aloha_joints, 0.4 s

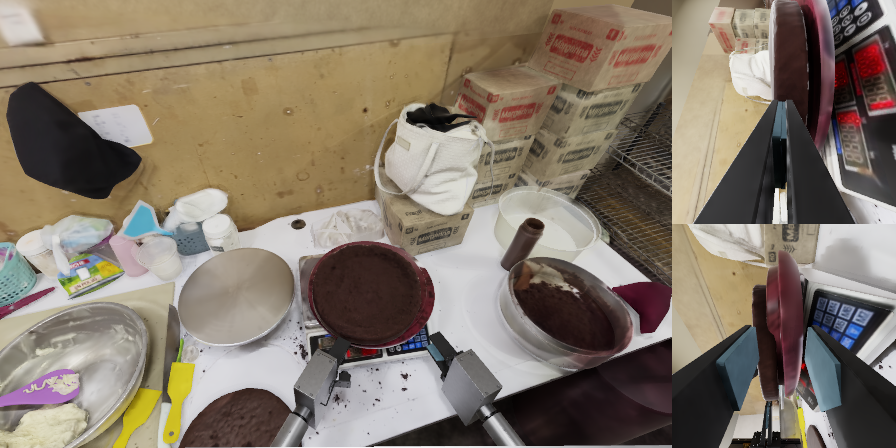R joints 92 -79 32 65 58 40 -129, 406 -220 126, 91 41 -7, -6 -3 -100, 36. L joints -81 -103 144 -50 141 43 -46, 391 -4 153, 87 -48 -8, -7 4 -100, 0. Torso joints 166. Base. Camera 73 3 837, 72 0 -70, 0 -100 -1
[-1.418, -1.792, 2.520, -0.881, 2.461, 0.757, -0.798, 0.00, 1.606, -1.373, 0.564, 1.134, 1.013, 0.693, -2.256, 0.44, 0.166, 0.000, 0.000, 0.000]

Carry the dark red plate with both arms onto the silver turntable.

[-1.411, -1.800, 2.514, -0.883, 2.455, 0.753, -0.783, 0.00, 1.623, -1.352, 0.546, 1.116, 1.004, 0.700, -2.215, 0.44, 0.166, 0.000, 0.000, 0.000]
